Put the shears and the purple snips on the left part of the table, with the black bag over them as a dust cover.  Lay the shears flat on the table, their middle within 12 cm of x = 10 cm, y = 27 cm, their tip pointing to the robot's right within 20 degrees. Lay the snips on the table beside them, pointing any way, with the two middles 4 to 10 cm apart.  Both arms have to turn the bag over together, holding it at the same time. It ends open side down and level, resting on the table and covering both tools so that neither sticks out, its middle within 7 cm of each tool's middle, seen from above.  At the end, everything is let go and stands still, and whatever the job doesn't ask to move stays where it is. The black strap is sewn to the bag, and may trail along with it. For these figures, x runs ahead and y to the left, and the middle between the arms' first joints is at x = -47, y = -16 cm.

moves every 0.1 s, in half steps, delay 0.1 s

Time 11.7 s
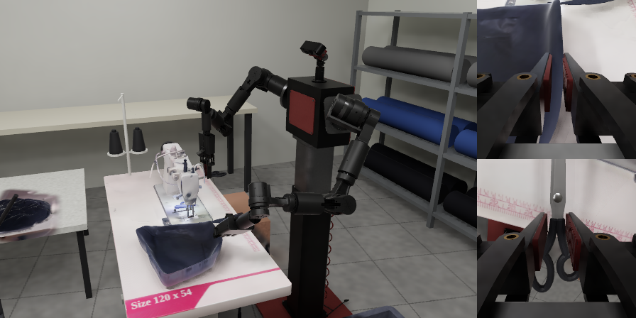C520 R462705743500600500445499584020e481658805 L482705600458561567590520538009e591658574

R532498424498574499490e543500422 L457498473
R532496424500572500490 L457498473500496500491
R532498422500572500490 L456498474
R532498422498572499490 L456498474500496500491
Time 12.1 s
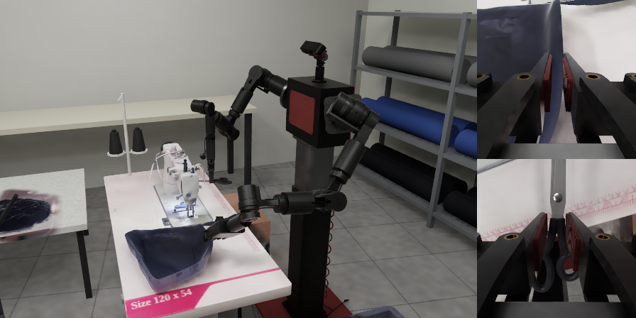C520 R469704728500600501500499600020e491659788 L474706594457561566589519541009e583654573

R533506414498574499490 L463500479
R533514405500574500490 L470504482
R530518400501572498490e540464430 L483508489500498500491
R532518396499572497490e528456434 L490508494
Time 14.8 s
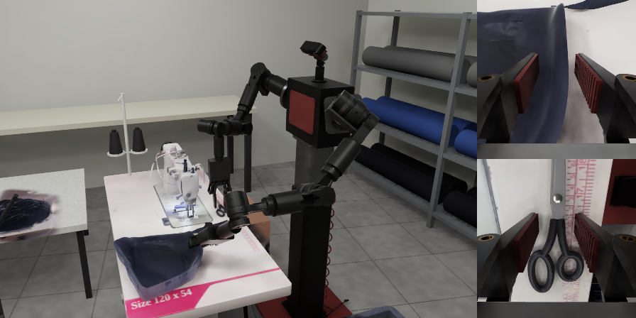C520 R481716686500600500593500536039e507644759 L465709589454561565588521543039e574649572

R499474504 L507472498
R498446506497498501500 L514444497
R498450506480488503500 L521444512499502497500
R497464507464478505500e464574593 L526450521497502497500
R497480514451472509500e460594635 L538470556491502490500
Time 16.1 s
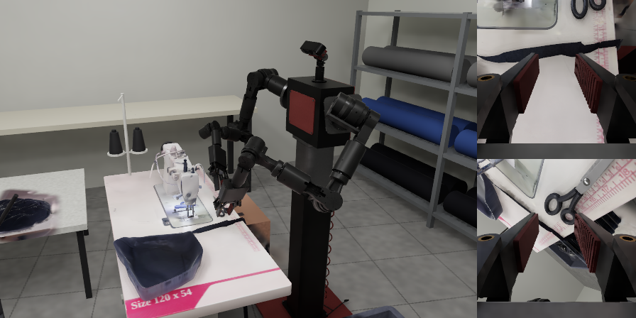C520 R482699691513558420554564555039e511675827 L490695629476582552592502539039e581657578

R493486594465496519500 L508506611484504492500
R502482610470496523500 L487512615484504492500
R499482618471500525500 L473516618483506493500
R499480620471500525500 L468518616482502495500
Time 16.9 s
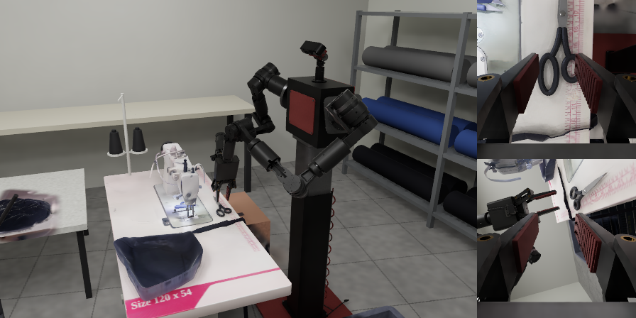C520 R480689734507515401513598516041e543668861 L484702675488594531593500537039e554653605

R496476614471500525500 L487540544
R495488567484500513500 L496528516
R496498520 L500508504
hold
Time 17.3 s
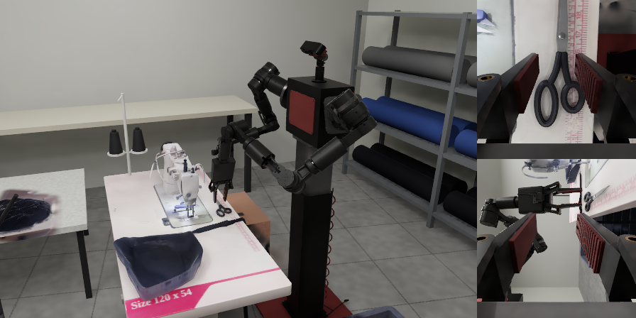C520 R479686752505501400500600501043e549667863 L481707682489595529593500537039e551652613

hold
L502524511
L505548521498502499500
L504544517
L501528509
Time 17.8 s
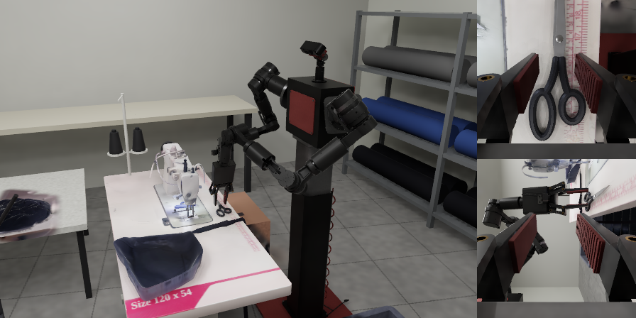C520 R479686752505501400500600501043e549667863 L481713685489595529593500536039e552654614

L500512504e499498491
Le498496489
L500500500500500500461
L500500500500500500461
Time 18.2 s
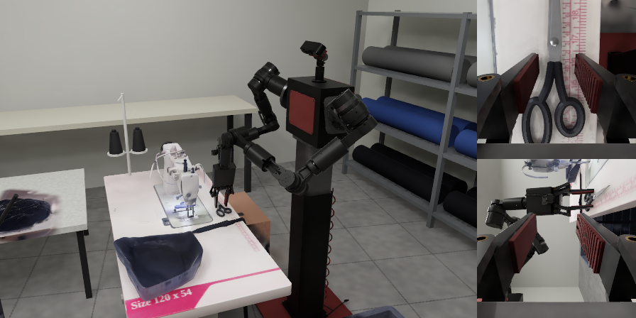C520 R479686752505501400500600501043e549667863 L482716687489595529594500535033e552654615

L500500500500500500473
L500500500500500500483
L500500500500500500483
L500500500500500500483
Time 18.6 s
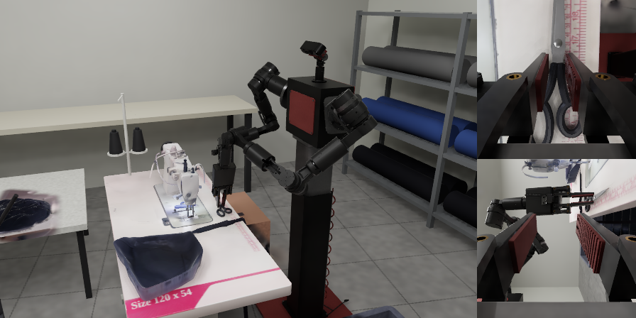C520 R479686752505501400500600501043e549667863 L482715687489595529593500536018e551653614

L501484496
L502464494
L500456494
L500456494
L500474496
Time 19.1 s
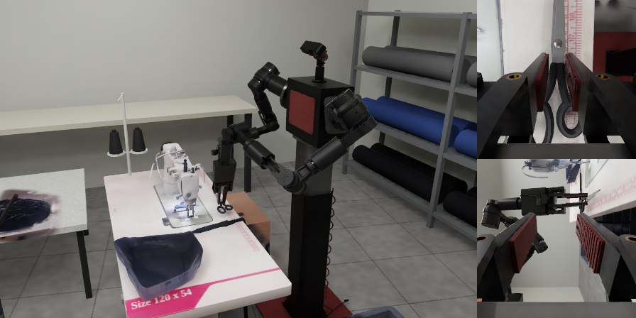C520 R479686752505501400500600501043e549667863 L482710685490595528593500536018e550652614

L498492499
hold
hold
L506496451
L511494401
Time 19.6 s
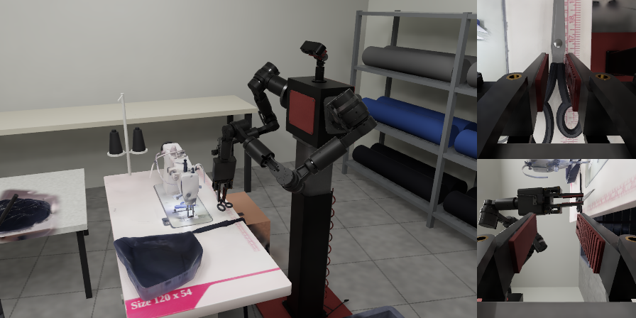C520 R479686752505501400500600501043e549667863 L482707684489595529594500535018e550652612

L512496380
L513498378
L512496380
L512494380
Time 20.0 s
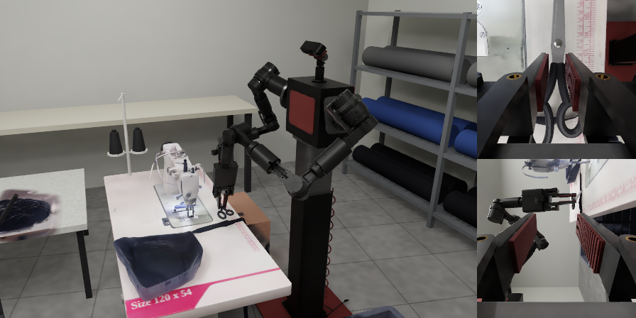C520 R479686752505501400500600501043e549667863 L485706660489595529594500535018e557652598

L512496380
L510496380
L511496378
L513494378
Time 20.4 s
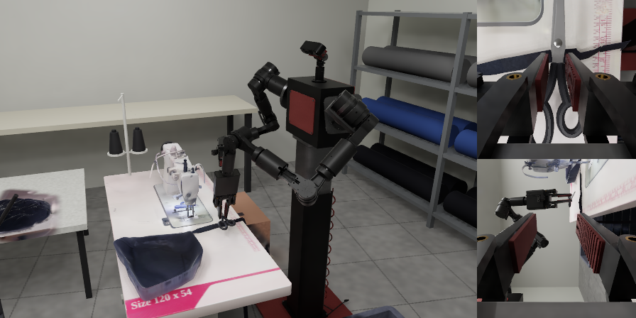C520 R479686752505501400500600501043e549667863 L487704636489595529594500535018e565650584

L513494378
L511496378500496500490
L504506379
L498516383
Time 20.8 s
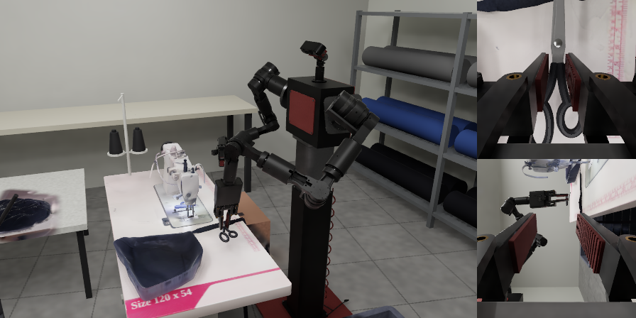C520 R479686752505501400500600501043e549667863 L489704611489595529594500535018e572647573

L490526389
L482534397
L487538428
L491536458
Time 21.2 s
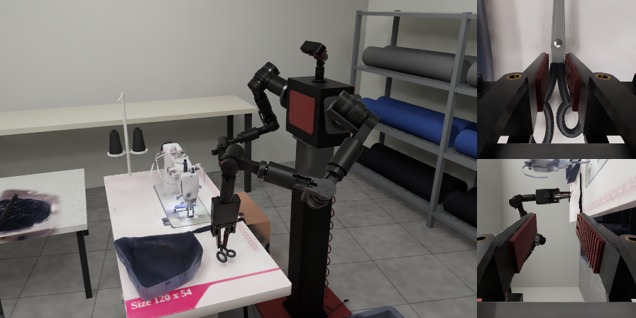C520 R479686752505501400500600501043e549667863 L488710589489595528593500536018e575643568

L496530481
L500526496
L501514498
L500504500
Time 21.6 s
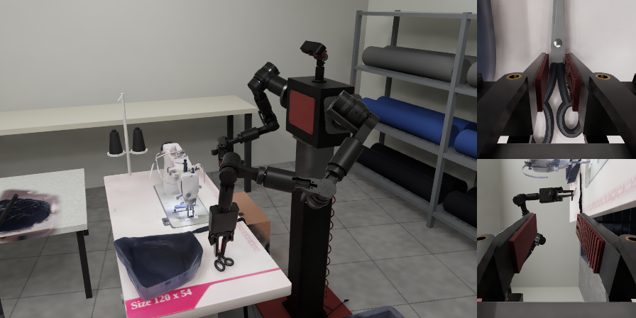C520 R479686752505501400500600501043e549667863 L486715585489595529593500537018e575643568

hold
hold
L501500498500500500519
L500500500500500500519
L500500500500500500517
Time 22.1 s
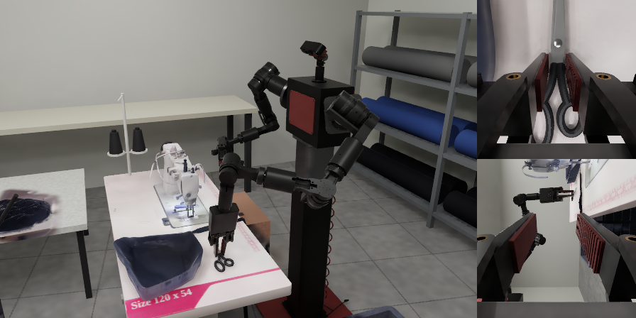C520 R479686752505501400500600501043e549667863 L486715585489595529593500537024e575643568

L500500500500500500506
hold
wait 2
L504478501
L507456503
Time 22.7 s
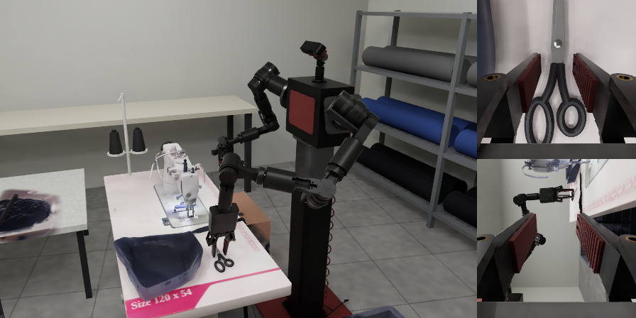C520 R479686752505501400500600501043e549667863 L487715585489595529593500536035e575643568

L509448504
L507448503
L503464553505480508500
L499480603510458519500
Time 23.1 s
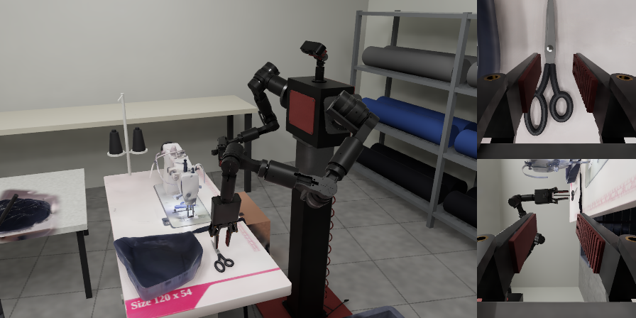C520 R479686752505501400500600501043e549667863 L488705588486595529591501540035e577643567

L504492622509458521506
L505496624510460519506
L503494626511458521507
L506494627511458521500
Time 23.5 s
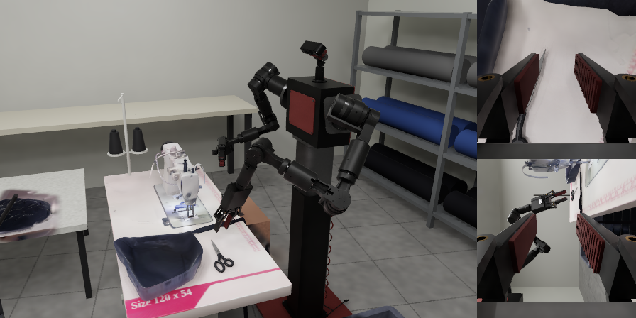C520 R479686752505501400500600501043e549667863 L487702611463589526571509570039e590655573

L506492629512458520505
L504490628510458519500
L503490630509458521505
L502492632511458521500e539550637
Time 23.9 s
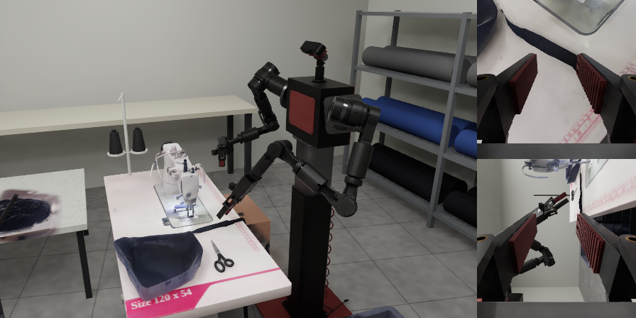C520 R479686752505501400500600501043e549667863 L486700636442580516540511591043e600669592

L483500626510462519500e513536627
L466504622509466516500
L448508613508468514500
L438508609506470513500e426496579
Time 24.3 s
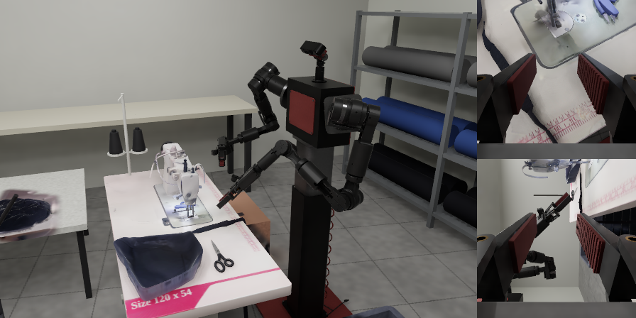C520 R479686752505501400500600501043e549667863 L481701660430571501509507599045e601675617

L434508609506472513500e408484565
L429506605501474513500
L431510583502476511500
L435516569503482510500e398460536
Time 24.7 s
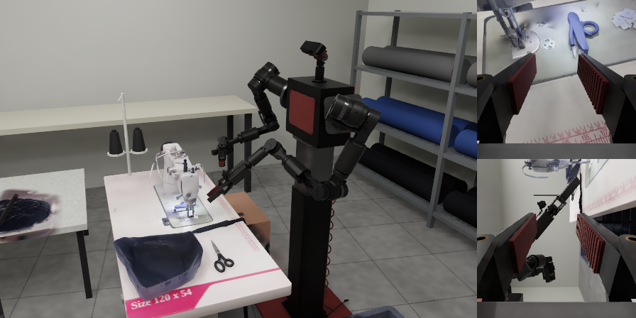C520 R479686752505501400500600501043e549667863 L467703681424564488486501599045e586673634

L432516531500492506500e408462501
L431516497
L459510490
L489502496e485492494
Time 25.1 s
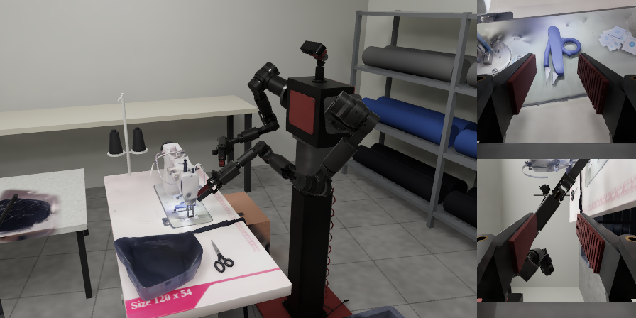C520 R479686752505501400500600501043e549667863 L455707687423561484480500598045e571667637

Le491496495
hold
hold
hold
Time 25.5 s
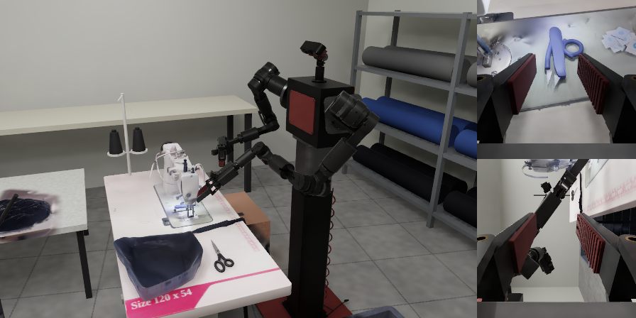C520 R479686752505501400500600501043e549667863 L454707687423562484480500598045e569666636

hold
L481514495
L463530490500502500500
L468530488e466482472
L479526492e462478470
L485516494
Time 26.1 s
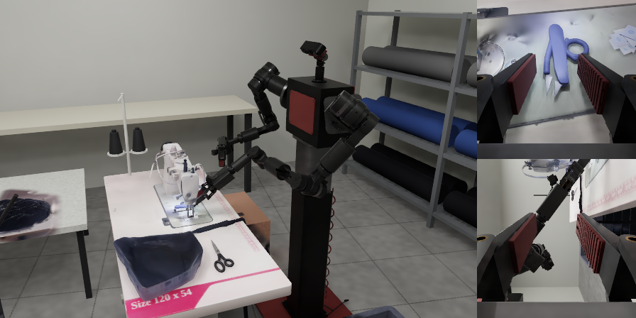C520 R479686752505501400500600501044e549667863 L449712685423562485480499598045e565664634

L491514496
L494508498e485490488
Le485492488
L498498499498502499460
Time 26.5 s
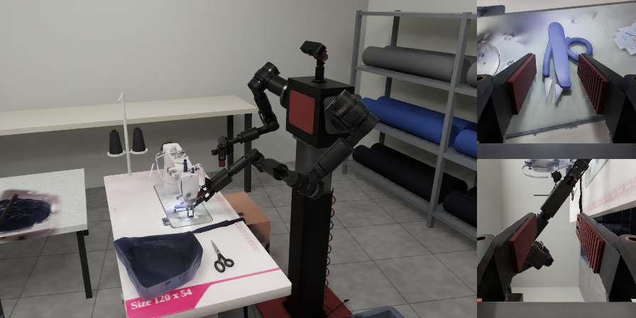C520 R479686752505501400500600501044e549667863 L447714685423561485481500598045e562662632

L500500500500502500460
L500500500500500500467
L501502498500500500472
L499500502500500500473
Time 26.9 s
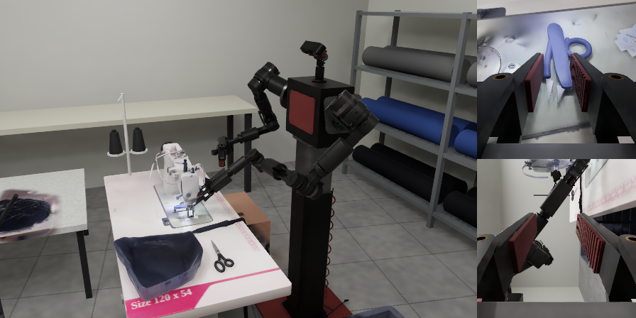C520 R479686752505501400500600501044e549667863 L446714684422561485481500598028e561661631

L500500500500500500472
L503490503
L508484501
L514480501
L520480504e481486482
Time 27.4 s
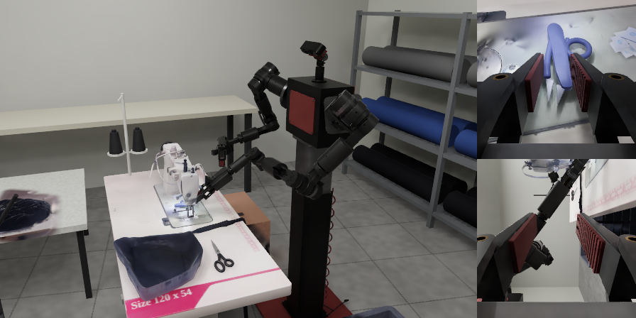C520 R479686752505501400500600501044e549667863 L447712685422561485482500598028e561661630

L536480507e480486479
L545478507
L526488504
L508498501
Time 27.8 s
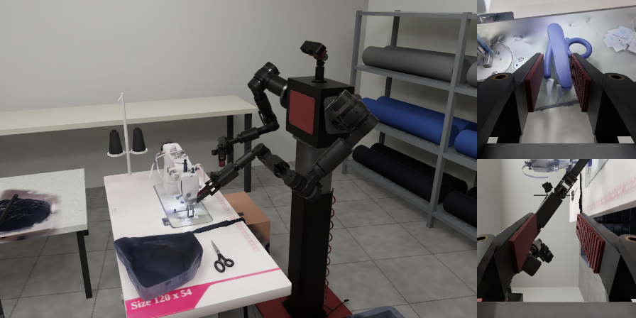C520 R479686752505501400500600501044e549667863 L454708687422561486482500598028e559660627

hold
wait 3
L540490507
L583480513
L584484483500510500490
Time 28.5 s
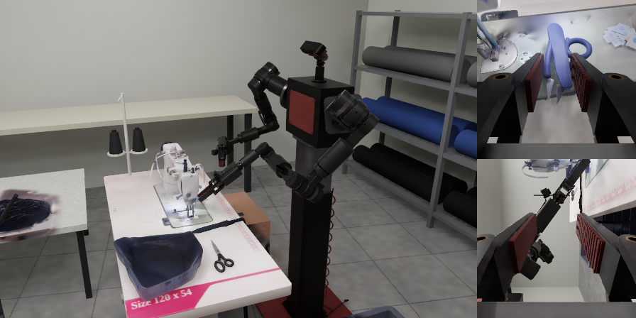C520 R479686752505501400500600501044e549667863 L460706686422561485481500598028e562661625

L570490452500520500490e529508391
L553496409500526500490e538490337
L542500386498532499490
L541502372498532499490
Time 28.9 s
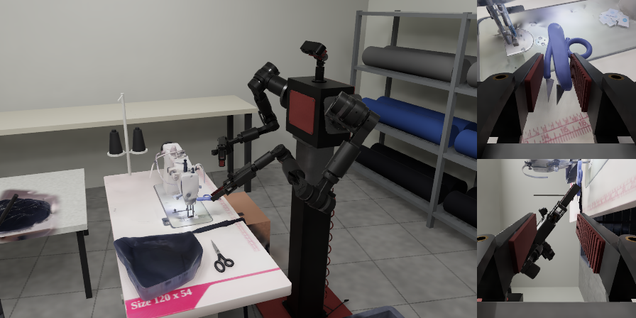C520 R479686752505501400500600501044e549667863 L474703677421561499498500600028e571661603

L540500374498532499490
L539502367498532499490
L542500370498534499490e622370341
L541504368496534499490e620354373
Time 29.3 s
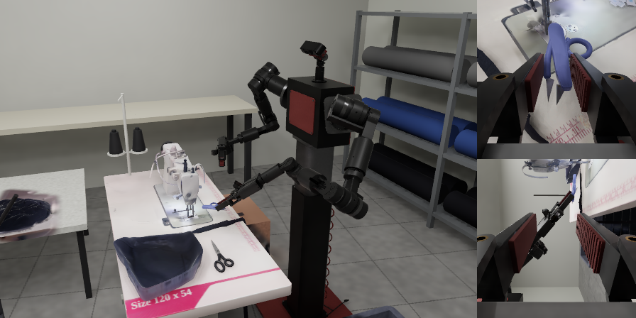C520 R479686752505501400500600501044e549667863 L482703653423561520524499597028e589643565

L537504371498532499490
L535514372498534499490
L532520369496534499490
L532520369496534499490
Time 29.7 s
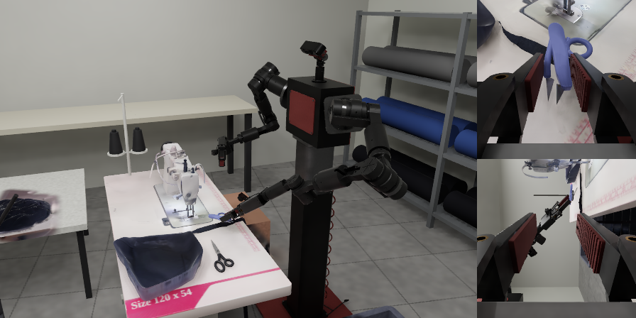C520 R479686752505501400500600501044e549667863 L490704629431561539549499587028e609616546

L532520373498532499490
L529520376498532499490
L529520382500532500490
L516522416500520500490
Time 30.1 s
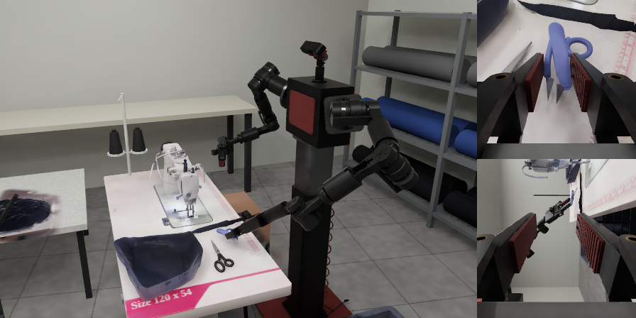C520 R479686752505501400500600501044e549667863 L497708604444562555570500572028e615607544

L506528446500510500490
L502528479
L498526493
L499514502
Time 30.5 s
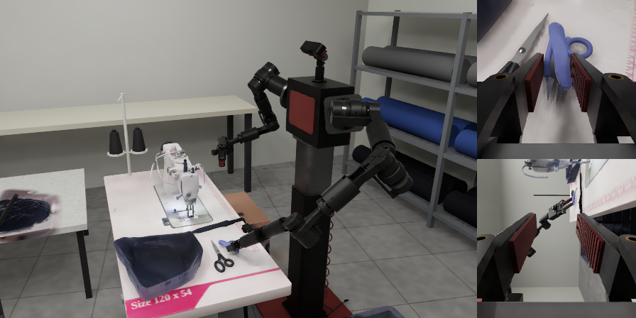C520 R479686752505501400500600501044e549667863 L498713593447562558575501567028e612610545

hold
hold
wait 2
L500498500500500500521
L500500500500500500521
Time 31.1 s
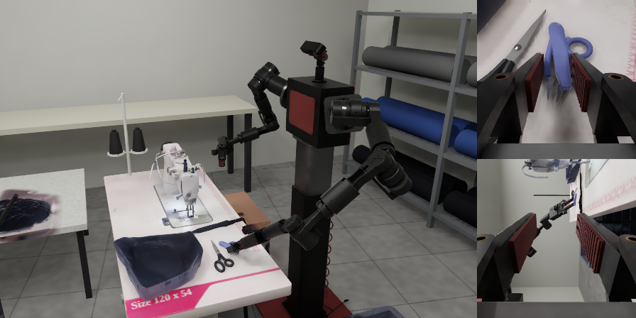C520 R479686752505501400500600501044e549667863 L498714593448562559575500566028e612612545

L500500500500500500519
L500500500500500500506
hold
hold
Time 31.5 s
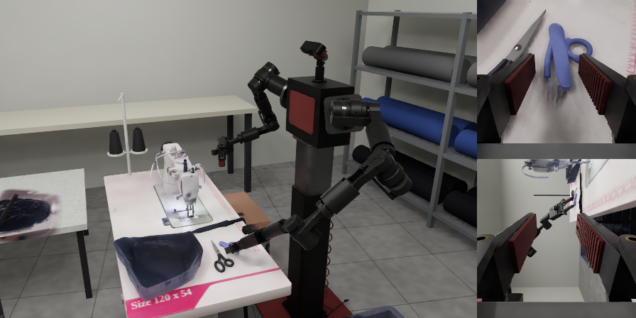C520 R479686752505501400500600501044e549667863 L498714593448562559575500566047e612611545

hold
L500470500
L500440500
L484436492497504503500
L470444484496510505500
L434460472491522512494
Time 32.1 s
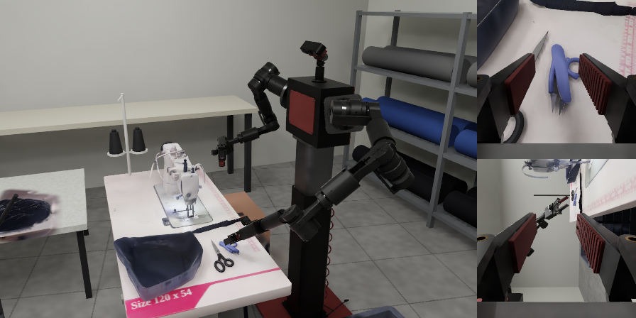C520 R479686752505501400500600501044e549667863 L496704593448561560576502564047e610606544

L399474461488532519494
L381476454487534523490
L378476461487536523495
L426482480493520512500
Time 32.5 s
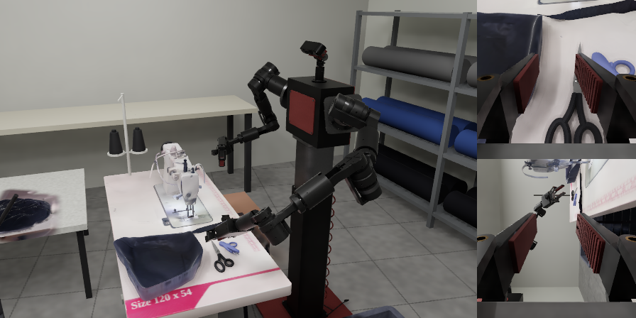C520 R479686752505501400500600501044e549667863 L478699584455561565588517544038e593614547

L471490502
L497500503
hold
hold
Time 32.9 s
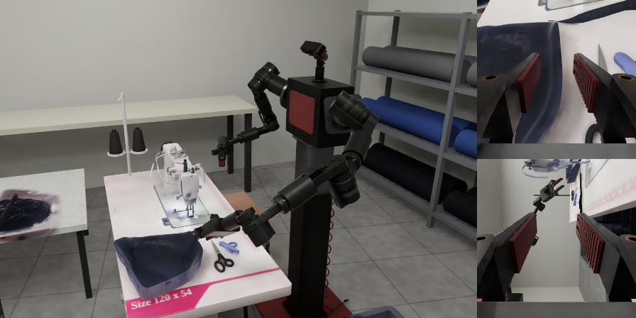C520 R479686752505501400500600501044e549667863 L471697583456560567590522539036e581618552

hold
hold
L487528510500494500500
L476556523500490500500
L482554523500492500500
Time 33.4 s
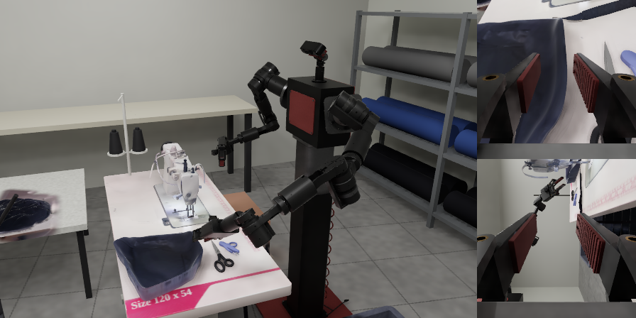C520 R479686752505501400500600501044e549667863 L469700583454560565588522542036e581619552

L488544515
L493530508
L493522506
L497510503
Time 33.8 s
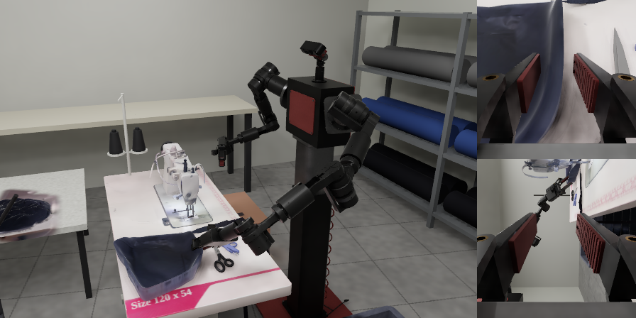C520 R479686752505501400500600501044e549667863 L467709586453561564587521544036e580624555

hold
L499500502500500500464
L499500502500500500464
L500500500500500500477
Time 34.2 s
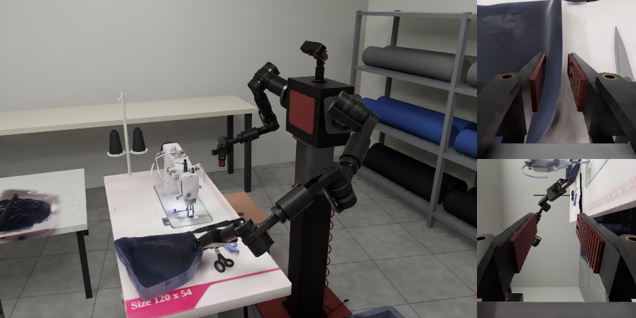C520 R479686752505501400500600501044e549667863 L467710587453561564587521544018e579625555

L501500498500500500488
L498500499500500500488
L500500500500500500488
R507496464500502500500
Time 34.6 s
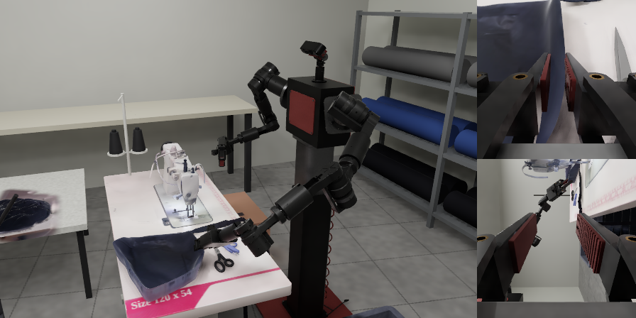C520 R479686752505501400500600501044e550667862 L467710587453561564587521544013e579625555

R513492428500504500500
R518488415498504499500
R517490412
R517490412500504500500e524516445 L502474501
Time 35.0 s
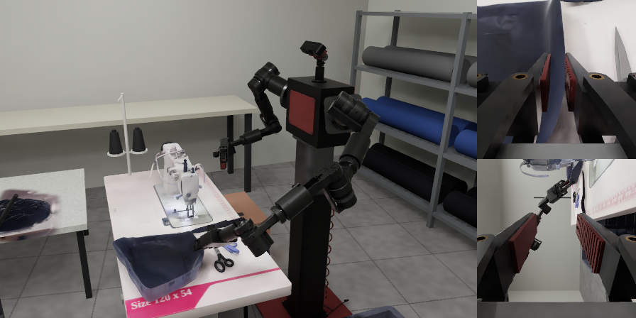C520 R482685738503501400501600501044e553669857 L467710587453561564587521544013e580624555

R516488414500506500500e527512446 L506448502
R517486412497506501500 L509438504
R517488412497504501500 L508438501
R517488412500504500500 L529442507500504500490
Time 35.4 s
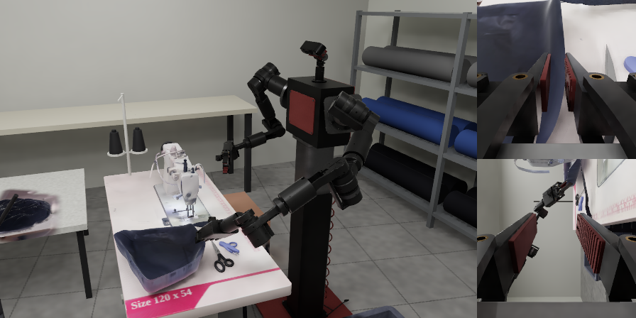C520 R486683720499501400500600501044e557671846 L468701588454561564588520544013e584619551

R516488414500504500500e499504476 L550446515500508500490
R518488415500504500500e491504484 L573450522500512500490
R521488414500504500500 L591456527500514500490
R519488413499504502500 L596458529500516500490
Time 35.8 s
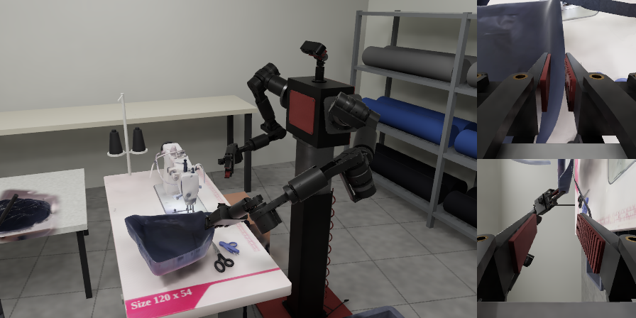C520 R489682702496501400500600501044e557673840 L479690592458560568590521538013e593609546

R517488412498504499500e486508471 L597458527500516500490
R519488413498504499500e476508478 L597458527500514500490
R521488412500504500500 L598460530499514497490
R519490413 L596458529499514497490
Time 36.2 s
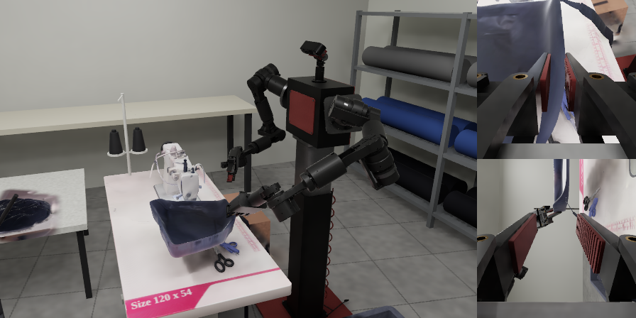C520 R492679684492500400500600500044e555674832 L499681599466560572594521527013e605596543

R517486412500504500500e478506457 L596458529500514500490
R517486412499506502500e474506462 L596460529501514498490
R519488413499504502500 L601462528500516496490
R511494449 L559478514499508497490
